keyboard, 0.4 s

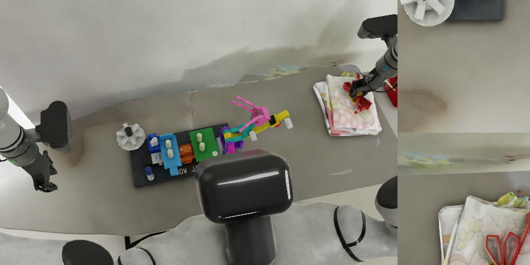R 453 788 554, -3 98 17, 98 0 20, 24. L -340 738 278, 0 100 0, 22 0 -98, 32. Camera 870, 0 88 48, 100 0 0

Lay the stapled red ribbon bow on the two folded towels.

R> f4 x24 L> x1
